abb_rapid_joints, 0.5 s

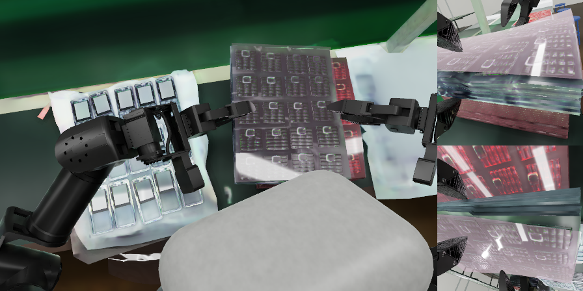R joints 43 -70 -34 -112 49 -54 6, 347 -267 209, 40 72 -57, 8 59 80, 58. L joints -22 37 -34 -117 -50 -37 -47, 374 -57 212, 23 -80 -56, 6 59 -81, 68. Camera 152 33 882, 22 -3 -97, -15 -99 0
T_ROB_R: MoveAbsJ [42.9,-70.0,-34.2,-111.7,48.9,-53.6,5.7], vmax, fine, tool0;
T_ROB_R: g_MoveTo 58.2;
T_ROB_L: MoveAbsJ [-21.7,37.0,-34.2,-116.7,-49.7,-36.6,-47.1], vmax, fine, tool0;
T_ROB_L: g_MoveTo 68.2;

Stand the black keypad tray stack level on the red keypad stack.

T_ROB_R: MoveAbsJ [41.6,-71.5,-34.2,-105.3,53.3,-58.3,-2.9], vmax, fine, tool0;
T_ROB_R: g_MoveTo 55.7;
T_ROB_L: MoveAbsJ [-22.1,30.9,-36.7,-115.3,-53.4,-34.8,-48.7], vmax, fine, tool0;
T_ROB_L: g_MoveTo 64.4;
